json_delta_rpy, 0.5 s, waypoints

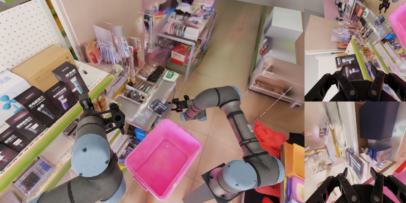R 700 -389 37, 51 75 -43, -43 -20 -88, 78. L 422 176 701, 84 -1 -53, -53 0 -84, 86. Camera 16 107 1186, 56 -26 -79, -42 -91 0

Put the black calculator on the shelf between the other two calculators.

{"right": {"position": {"x": 0.1, "y": 0.1, "z": -12.4}, "rotation": {"roll": 1.6, "pitch": 0.8, "yaw": -0.9}}, "left": {"position": {"x": -0.9, "y": -0.2, "z": 1.7}, "rotation": {"roll": 0.0, "pitch": 0.0, "yaw": -0.5}}}
